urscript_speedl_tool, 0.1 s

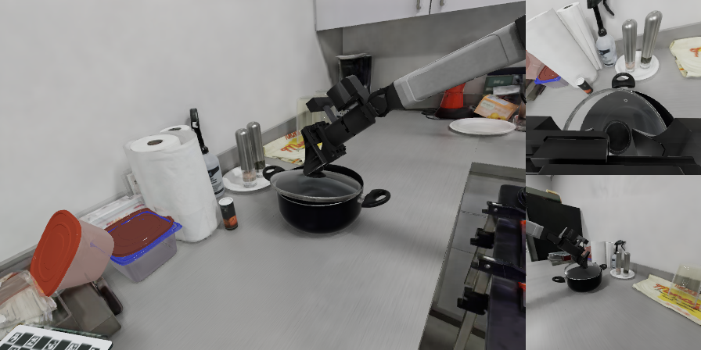R 99 326 661, -70 60 38, 60 21 77, 74. Camera 483, -6 44 89, 99 13 0

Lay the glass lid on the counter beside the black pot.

speedl(in_tool([0.009, 0.006, 0.000, 0.00, 0.00, 0.00]), a=5)
rq_move(54)
